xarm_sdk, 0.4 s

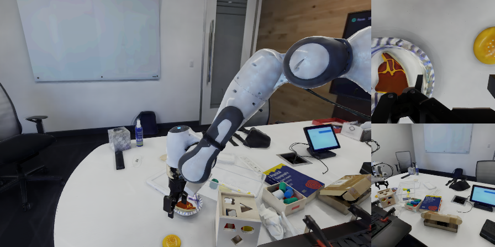R 464 444 80, -1 0 -100, -64 77 0, 85. Camera -157 618 681, 89 -28 -35, -29 -96 3
arm.set_servo_cartesian([464.5, 443.6, 79.8, 179.7, -0.3, -140.0])
arm.set_gripper_position(821)

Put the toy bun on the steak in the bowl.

arm.set_servo_cartesian([402.5, 473.6, 63.5, 179.8, -0.1, -141.2])
arm.set_gripper_position(832)
